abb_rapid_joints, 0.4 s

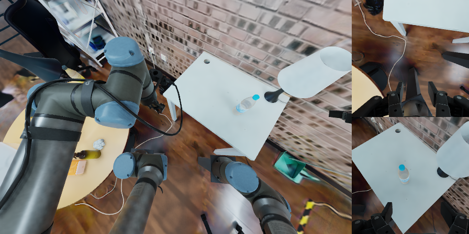R joints -127 -59 -107 -87 113 -48, 245 -499 432, 48 12 -87, 25 -97 0, 87. L joints -89 -60 -118 -93 91 26, 275 147 290, 0 0 -100, -44 -90 0, 48. Camera 81 4 761, 32 7 -95, 8 -100 -5
T_ROB_R: MoveAbsJ [-127.2,-58.5,-106.7,-86.9,112.7,-48.4], vmax, fine, tool0;
T_ROB_R: g_MoveTo 87.1;
T_ROB_L: MoveAbsJ [-89.4,-59.7,-117.8,-93.4,91.1,26.4], vmax, fine, tool0;
T_ROB_L: g_MoveTo 48.3;

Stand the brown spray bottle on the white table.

T_ROB_L: MoveAbsJ [-56.5,-47.8,-124.8,-97.4,91.3,66.8], vmax, fine, tool0;
T_ROB_L: g_MoveTo 49.0;
